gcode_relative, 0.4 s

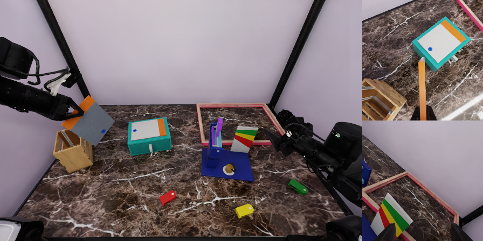R 297 -304 227, 92 36 -13, 37 -77 52, 60. L 292 319 291, 56 -32 -77, -46 -89 3, 5. Camera -89 1 581, 76 1 -65, 0 -100 -1

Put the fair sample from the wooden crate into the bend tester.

T1 G91 G1 X-9.2 Y12.5 Z8.8 A-8.9 B-8.3 C10.7 S59.9
T2 G91 G1 X-7.9 Y-42.2 Z2.6 A1.1 B-9.0 C-14.3 S0.0
